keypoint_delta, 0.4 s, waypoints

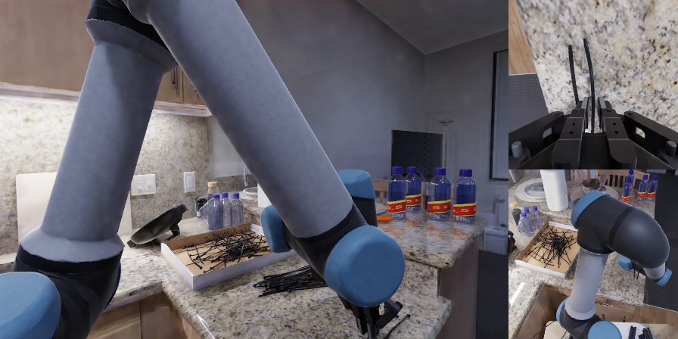R 208 333 448, 18 98 13, -58 0 81, 12. Camera 365, 0 7 100, 100 2 0

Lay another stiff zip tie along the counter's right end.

R470460560500500500500500500
